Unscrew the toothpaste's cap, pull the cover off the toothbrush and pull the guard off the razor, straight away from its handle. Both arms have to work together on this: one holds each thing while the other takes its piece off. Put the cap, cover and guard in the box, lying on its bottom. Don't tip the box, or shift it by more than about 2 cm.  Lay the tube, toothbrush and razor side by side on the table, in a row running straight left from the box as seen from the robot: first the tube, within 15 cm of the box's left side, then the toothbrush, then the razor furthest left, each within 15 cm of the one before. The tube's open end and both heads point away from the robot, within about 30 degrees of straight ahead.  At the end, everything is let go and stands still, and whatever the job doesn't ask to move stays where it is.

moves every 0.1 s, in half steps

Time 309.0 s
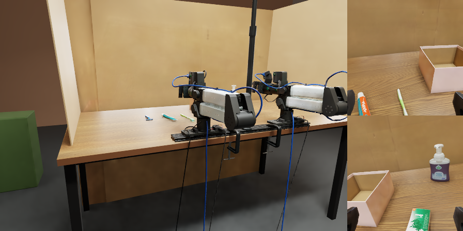C514 R625539602458503591590517540097 L523539562490505599600500510096

R491498501496496492460 L501504504493500508488
R482498502493492485460 L499508508486502516488
R473490504487488476472 L499514515476504528494
R463474502489482471490 L496504518472504537500
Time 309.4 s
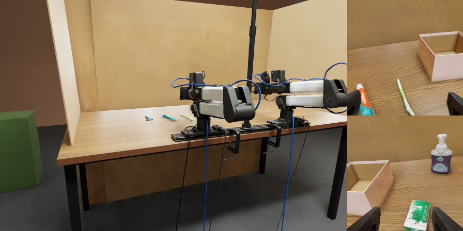C514 R623541603456515589590512542051 L524545563492516598600506507085

R459470503490478469495 L495490521474506546500
R457474502490476469500 L490486522472508550500
R457474502491472470500 L488490521472510550500
R455474501493470470500 L490492522472512550500
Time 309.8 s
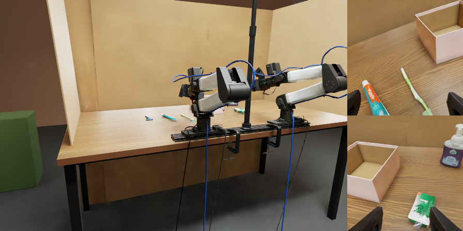C514 R618540604451532581586501551048 L524547566493533594597525498085

R453474501493466472500 L492492525472514550500
R451474500492464474500 L491492526473516548500
R451472502493462477500 L489492526473518548500
R449470501495460479500 L489492526474520546500
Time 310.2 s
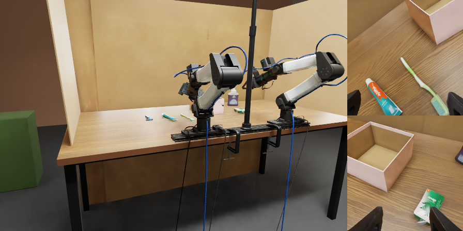C514 R612539604445547569576494565048 L524551568494549587589542483085

R448470499496458480500 L490492528474522544500
R448472499498456482500 L490490530474524544500
R448470499497454484500 L490492530475528542500
R448472499496454486500 L490492530475530542500
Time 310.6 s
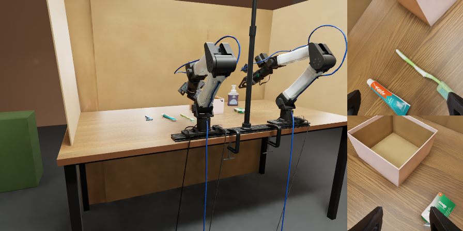C514 R605539605439559553561492579048 L523554571494564577577552463085

R449470499497452490500 L491492531474532540500
R449470499498452493500 L493492533474532538500
R447468501499450496500 L492492535477534536500
R448470499499450497500 L491496533476536534500
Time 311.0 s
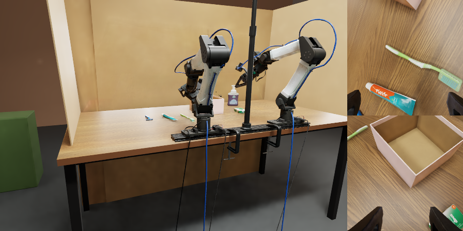C514 R598538605434567535541494591048 L523557574495577564562553441085

R449472499500450500500 L491494533476538532500
R449472499501450503500 L492494535477540530500
R449472499501450504500 L494496536476542528500
R449472499500450506500 L494498536476542528500
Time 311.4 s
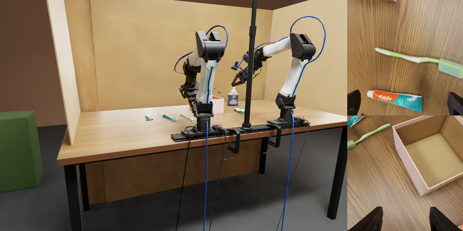C514 R592536605430570516519497598048 L522560576496587550543547422085

R449472501501450511500 L493498538476544526500
R449472501500450513500 L493500538477544524500
R449472499500450517500 L493502538476544521500
R449472499502450520500 L496504537474546519500
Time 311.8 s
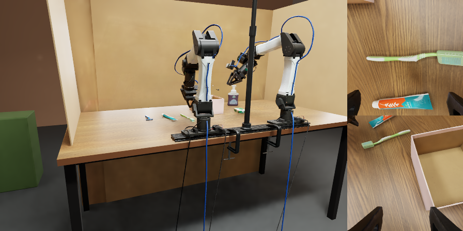C514 R586535606427569496497502600048 L521562579497594535521534408085

R449472499501450522500 L494504536475548517500
R449472499500452523500 L494504536478548514500
R458474498503464522500 L496500530486536510500
R461476495503468522500 L498502531487536508500
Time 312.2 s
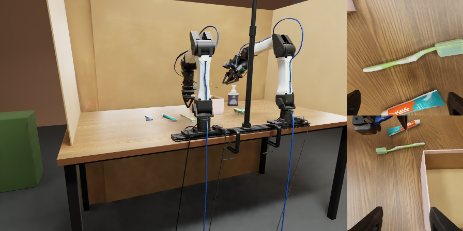C514 R580533607425564481477502597048 L521564582498598522501522402085

R467476493501472522500 L498504531483538507500
R470480496500478517500 L497504528485532506500
R478486497500484513500 L497506528487530506500
R484486497501490511500 L498504525486530504500
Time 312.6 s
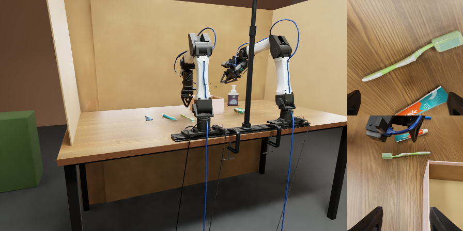C514 R578532607424560474468500595048 L521565584499599512486512402084

R486488497499494508500 L497506528486532504500
R489490496497496508500 L498506525490524503500
R489492496498496506500 L498506523490526503500
R490492499498498506500 L498506523487528502500
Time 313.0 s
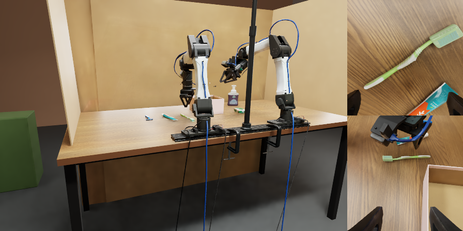C514 R577531607423558473466499594048 L520566586500600504475504403084

R494496498 L497506522491522501500
L498506518496516501500
L500500513500510500500
L500498513502506501500
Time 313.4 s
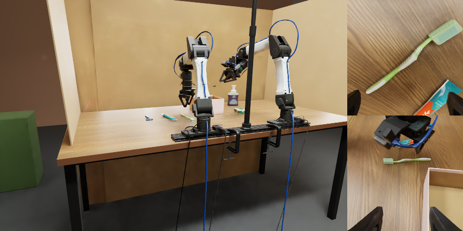C514 R576531606423557472466500594048 L520566587500600501469501405084

L500500513
L498500512
L499502510
L500502506
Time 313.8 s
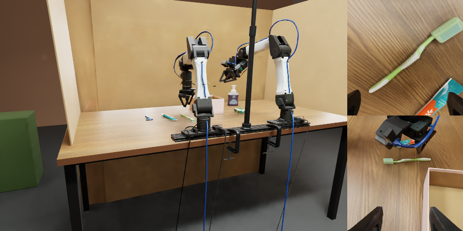C514 R576531606423557472466500594048 L520566588500600501467501405084

hold
hold
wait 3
L499516497
L497530497
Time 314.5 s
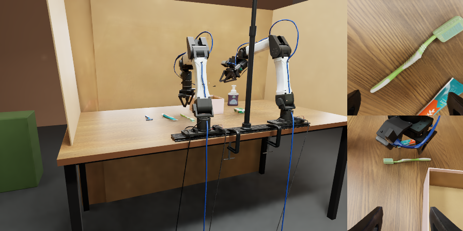C514 R576531606423557472466500594048 L520566590500600503467502406084

L497552490
L495570477492498499500
L497562472490498499500
L498556474490498499500
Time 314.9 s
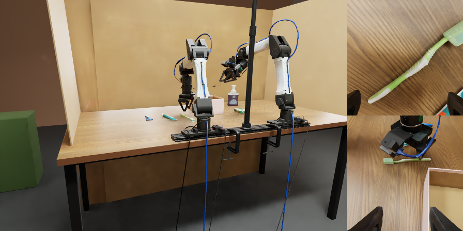C514 R576531606423557472466500594048 L520574590500600503467503406084

L499548478494498500500
L499548478494498500500
L500546475492498499500
L500536477492498497500
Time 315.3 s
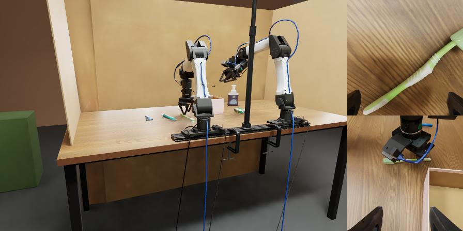C514 R576531606423557472466500594048 L520579590499600503467503406084

L502532477492498497500
L502530477494498498500
L502534477494498498500
L500534475492498497500
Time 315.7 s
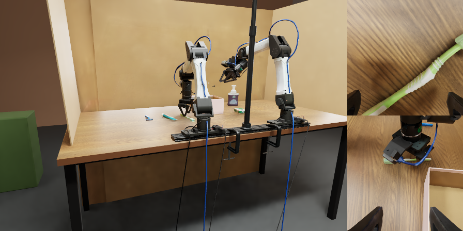C514 R576531606423557472466500594048 L520581590499600503467503406084

L502536475492498497500
L502528477492498497500
L502522477494498498500
L502518477494498498500
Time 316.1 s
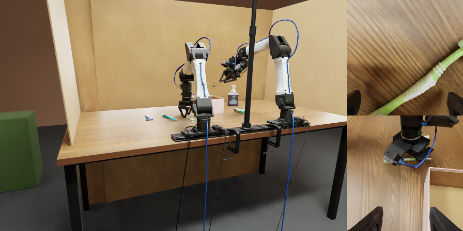C514 R576531606423557472466500594048 L520583590499600503467502406084

L501516479494498498500
L501514479494498498500
L501514479494498498500
L500512483
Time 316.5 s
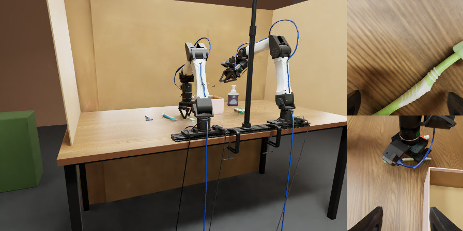C514 R576531606423557472466500594048 L520585588500600501467501406084

L499506489
L498502495
hold
L498500499500498500491
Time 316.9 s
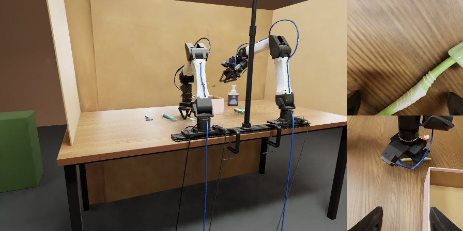C514 R576531606423557472466500594048 L520585588500600500467500406082

L498500499500500500491
L498500499500500500482
L498500499500500500482
L499500497500500500482
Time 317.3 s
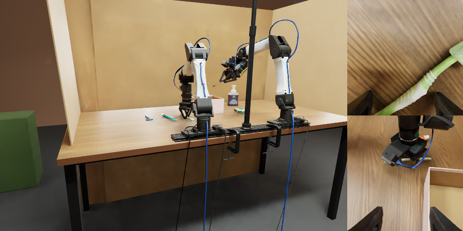C514 R576531606423557472466500594048 L520585588500600501467501406058

L501500498500500500482
L501500498500500500482
L501500498498500499482
L499500496498500499482
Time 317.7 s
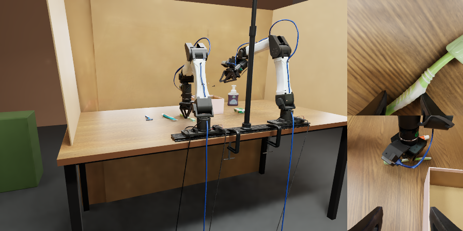C514 R576531606423557472466500594048 L520585588500600501467501405030

L500500500500500500482
L500500500500500500483
L502500501500500500486
L502500501500500500490
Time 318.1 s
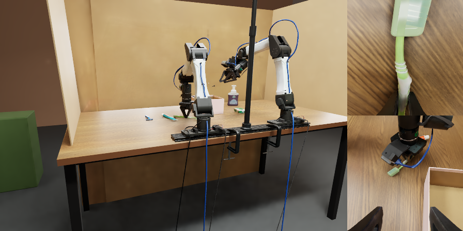C514 R576531606423557472466500594048 L519585587500600500468500405010

L502500501500500500491
L502500501500500500495
L502500501500500500495
L502500501500500500495
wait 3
L502470501
L502440501
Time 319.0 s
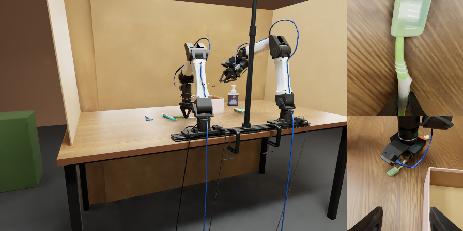C514 R576531606423557472466500594048 L520585585500600497467497405010

L501440509
L502416530517490493490
L505396535522480486490
R487502495502502501500 L509398535523470476490
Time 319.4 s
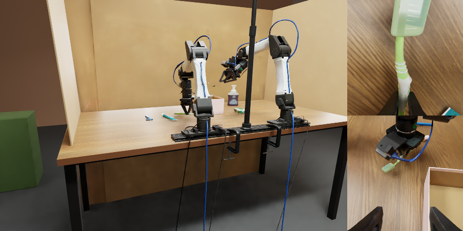C514 R576531607422557472466499594048 L521577584505600495472497404010

R474506489 L508414537525462471490
R462508476503506499500 L513432530520458467490
R454504469503510499500 L517438525517458464490
R452502467501514498500 L521434526515458463490
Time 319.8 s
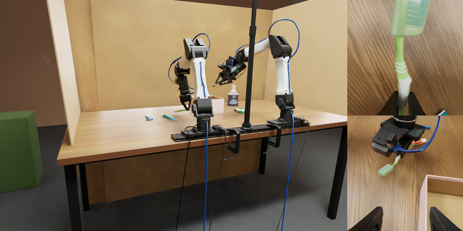C514 R568534604421556476467493594048 L522572585520598501492503400010

R452504467497516497500 L520428528516458461490
R454510469497518497500 L519426530516458461490
R457512472497518497500 L517428529515460463490
R474506483496514494500 L514434528514470473490
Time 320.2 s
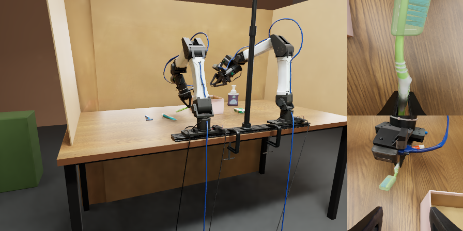C514 R559536599419556481471491595048 L525568586536593507513502401010

R479504486496514494500 L512436525513474475490
R477500492501512498500 L510438525512476477490
R477502488501510498500 L507440523512478479490
R482498490501510498500 L506442525511480481490
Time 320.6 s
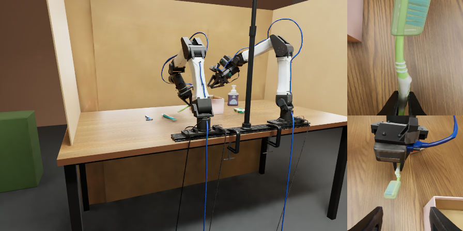C514 R555538597419557484475492596048 L527566586545589510524499403010

R491496495502508501500 L504446525513486487490
R492494497502508501500 L502448524512488489490
R491492497502506501500 L499450521512488489490
R487492494502506501500 L499448521512488489490
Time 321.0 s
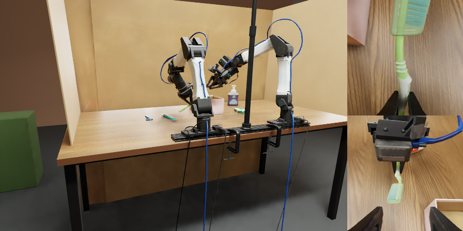C514 R553539596419557486477492597048 L528564587549586512529496404010

R486492493504506501500 L499448521513488487490
R487496494504506501500 L499450521512488489490
R495492496 L499452521513492492490
R500492500 L497454520514494496490
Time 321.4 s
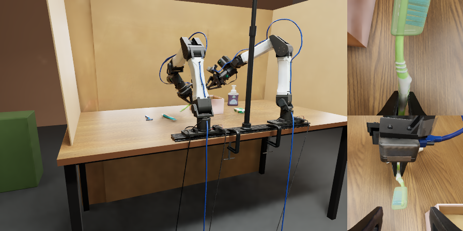C514 R551540595419557487479491597048 L529563587553584513533494406010

R501488503 L495456520513496498490
R502486501 L495458520513496498490
R500486500 L495458520513496498490
R500486500 L495464515513498500490
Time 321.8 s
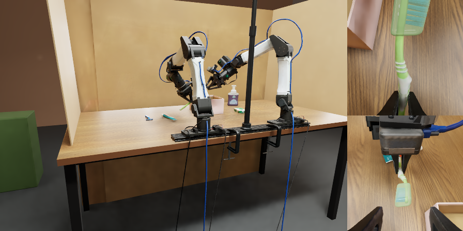C514 R551540595419557488480491597048 L528560588553583517534497406010

R500488500 L497476509508500501490
R500492500 L499490504
hold
hold
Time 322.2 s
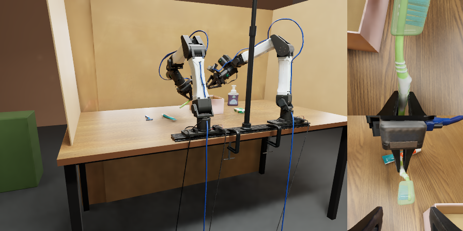C514 R551538595418556489480490597048 L528557589553583519535499406010

hold
R485512499
R470526500
R461540497
R456560498494500494500
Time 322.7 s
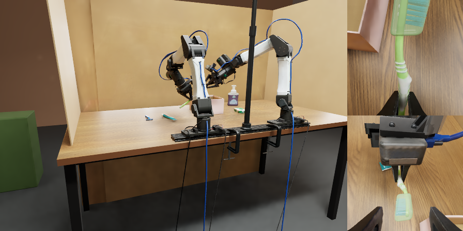C514 R546538594416554490479486597048 L528557589553583519535499406010

R463564498493502491500
R470554500492502493500
R482536504496502494500
R490530505496502494500
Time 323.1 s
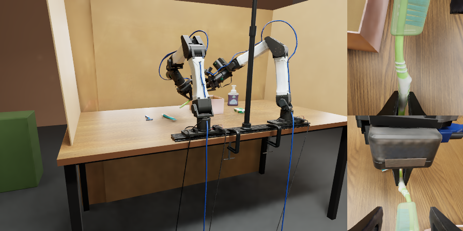C514 R542543593417555489479488597048 L528557589553583519535499406010

R494524506496502494500
R494522506
R494522506497502497460
R494522506497500497460
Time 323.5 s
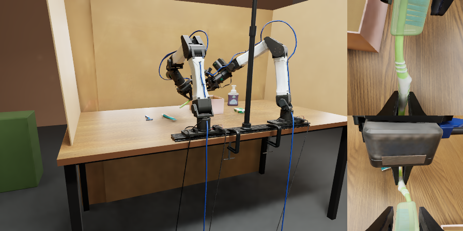C514 R542544594417555489480488597024 L528557589553583519534499406010

R496516505497500497473
R499514504497500497480
R501512504499502497480 L506498502
R501510504499502497480 L506498502
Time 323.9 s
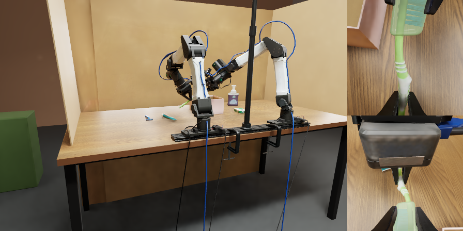C514 R541545594417555488479489597020 L527558589551584519535500406010

R517500506 L508498503
R531488509 L508498503
R547476506 L508498503
R561464508 L506498502
R570456512
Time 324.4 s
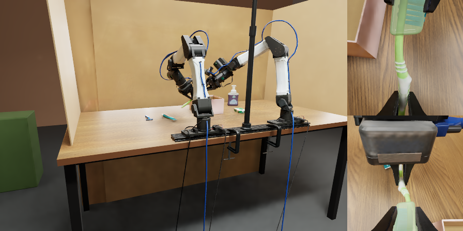C514 R545542594418556487479491597020 L531556589557580518532499405010

R574452513 L484506499498496506490
R578450514 L470512496496494511490
R581448517506502502490 L455518495494492517490
R566456517506504502490 L439524494492488523490
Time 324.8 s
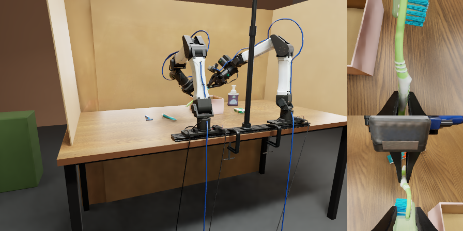C514 R554538595419558486479494598020 L534555589561577518531498405010

R545464516509504505490 L434526494494488523490
R513468498509496510490 L472518497495496515490
R510472491508496507490 L493512495495500509490
R510472491506496506490 L497508497496500505490
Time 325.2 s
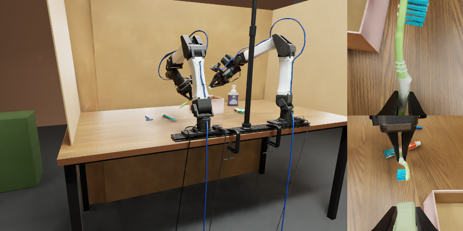C514 R557537597420558488481493598020 L528557589554582519535499406010

R510472491506496508490 L503506499
R506476494506498508490 L504502499
R506486496502498505490 L506502500
R503494499 L504502499
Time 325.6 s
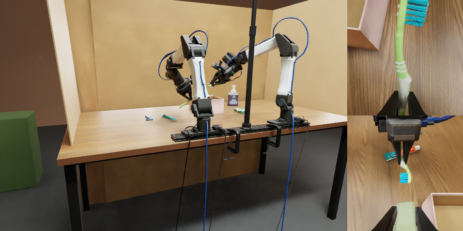C514 R558534596418556489480490597020 L527557589553583519535499406010

hold
hold
hold
hold
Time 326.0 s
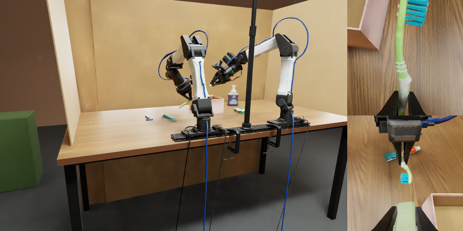C514 R558534596418556488479490597020 L527557589553583519535499406010

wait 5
R497506514501500496490 L497504503494492500490
R495510528503500492490 L490508509487484502490
R489516549504502489490 L480512516477472505490
R483520568508502488490 L471512524474464508490
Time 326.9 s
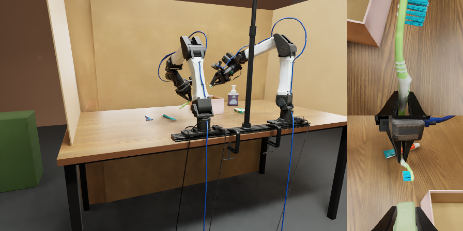C514 R558535599420559488479491597020 L526559591552584518543493410010

R482528576510502484490 L466510526473458512490
R483530579510502482490 L464512526470454513490
R481528580512502483490 L462512525469454515490
R483528581512502483490 L461514522468452514490
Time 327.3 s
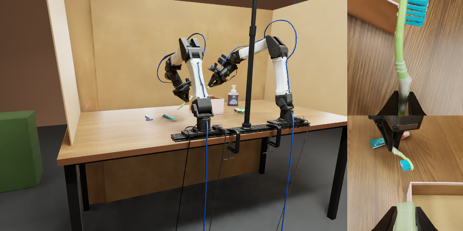C514 R556539610425565490479491597020 L522561595545588516561483422010

R485532580512502483490 L461512522469450515490
R485534580512502483490 L461512522471450517490
R485534580511502481490 L461512522471450517490
R485534580511502481490 L459512522473450518490
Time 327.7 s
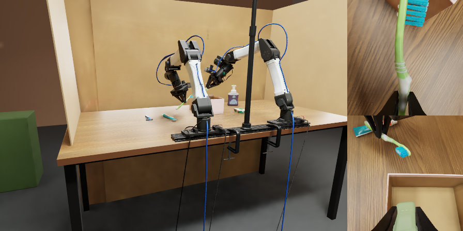C514 R554542620430571493479489597020 L518564599537592513578476442010

R485536581513502481490 L457514521474448519490
R487538580511502481490 L457512521474448519490
R488544578511502481490 L459512522474448519490
R488548576509502480490 L458512524476448519490
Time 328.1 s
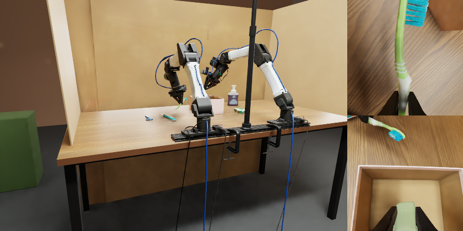C514 R552546631437577496479488597020 L513566603529595509591475466010

R492560567507502481490 L459512522478446520490
R492570559505500480490 L457512521480446521490
R496580543500500481490 L457510521482446521490
R497586533500500483490 L457510521482446521490
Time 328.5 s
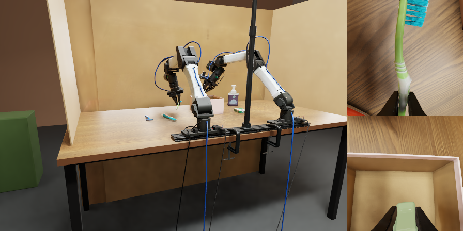C514 R551554638443582496478489597020 L509569607521598506598479492010

R500588519497500484490 L457510521483446524490
R502588513496500486490 L455512520483446524490
R500588513496500488490 L455512520485444525490
R499592510494500487490 L452512522487444525490
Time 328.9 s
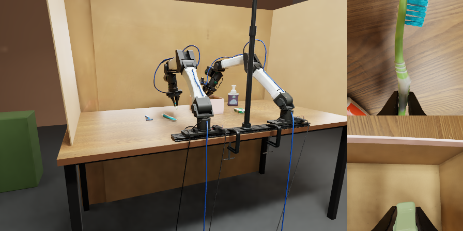C514 R551564640447585494477492597020 L504572611513599503597486519010

R501600504490500486490 L456526518487448525490
R501594504492500487490 L459536515490452524490
R497572508495500490490 L467536510491462520490
R497552509498500493490 L473532505494476517490
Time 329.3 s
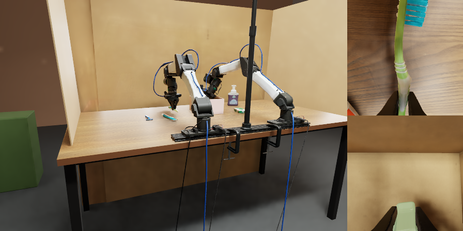C514 R552575639451587489477499597020 L501578613507600499591494540010

R495538509 L476524509499486515490
R495536509 L482520504500492513490
R495536509 L485524495496496511490
R498538506500500494490 L488530485492498510490
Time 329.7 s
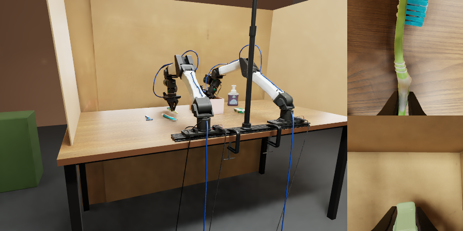C514 R552576640451587490477499597020 L499581615505600502590495544010

R498540506498500493490 L490528486491498507490
R498540506498500493490 L490528486491498507490
R499538504498500493490 L489528488493500508490
R499534502500500494490 L489526488493500508490
